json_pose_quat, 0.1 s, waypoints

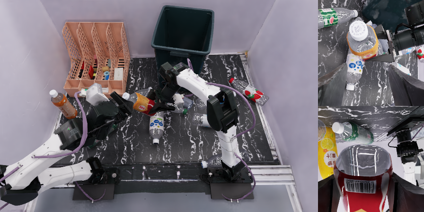R 284 57 159, -32 52 -79, -93 -34 15, 57. L 204 151 306, 90 -15 -41, 13 -80 59, 61. Camera -179 4 954, 51 1 -86, 0 -100 -2
{"right": {"position": [0.284, 0.057, 0.159], "rotation": [0.122, -0.760, 0.563, 0.300], "gripper": 0.057}, "left": {"position": [0.204, 0.151, 0.306], "rotation": [0.227, 0.809, 0.222, 0.495], "gripper": 0.061}}

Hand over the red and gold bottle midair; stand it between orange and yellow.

{"right": {"position": [0.285, 0.062, 0.163], "rotation": [0.128, -0.755, 0.561, 0.313], "gripper": 0.017}, "left": {"rotation": [0.225, 0.809, 0.219, 0.497], "gripper": 0.062}}
